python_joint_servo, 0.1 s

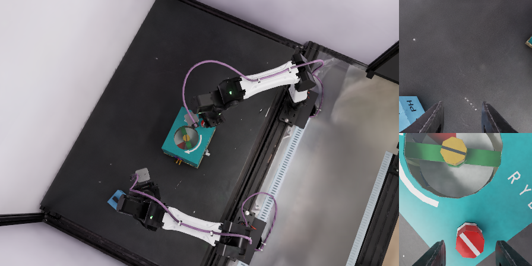R joints 42 104 97 -62 -4 -11, 307 -20 175, 21 27 -94, 80 -60 1, 35. L joints 10 96 77 -43 27 53, 410 291 163, 48 -39 -78, -74 -67 -12, 27. Camera 192 275 1369, 9 -20 -98, -90 -43 0
right.servo_j([0.727, 1.820, 1.685, -1.085, -0.066, -0.190])
right.gripper.move(0.035)
left.servo_j([0.167, 1.672, 1.341, -0.752, 0.479, 0.917])
left.gripper.move(0.027)

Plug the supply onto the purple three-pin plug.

right.servo_j([0.728, 1.827, 1.693, -1.088, -0.069, -0.192])
left.servo_j([0.200, 1.782, 1.492, -0.863, 0.336, 0.736])
left.gripper.move(0.026)
